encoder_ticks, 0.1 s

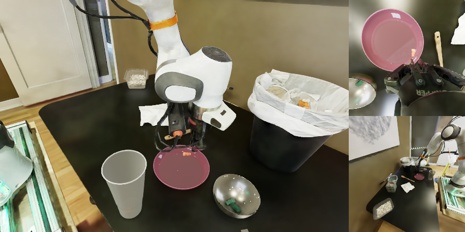R joints -33 33 11 -129 16 163 -4, 505 -181 54, 10 16 -98, 58 79 19, 23. Camera 127 -486 497, 56 62 -56, 76 -65 5
1672,2419,2171,585,2226,3899,2008,23

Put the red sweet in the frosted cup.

1685,2417,2170,543,2254,3947,2045,22
